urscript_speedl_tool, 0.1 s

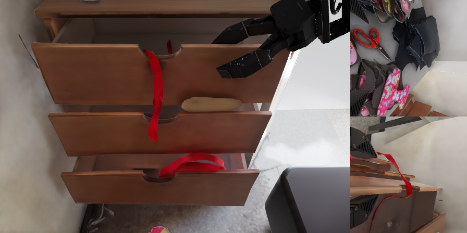R 88 279 435, -85 53 -1, -9 -13 99, 66. L 148 210 -215, -73 59 34, 42 0 91, 108. Camera 409, 1 71 70, 100 -1 0

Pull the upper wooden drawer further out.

speedl(in_tool([0.000, 0.000, 0.000, 0.00, 0.00, 0.00]), a=5) # right
rq_move(101) # right
speedl(in_tool([0.000, 0.000, 0.000, 0.00, 0.00, 0.00]), a=5) # left
rq_move(0) # left
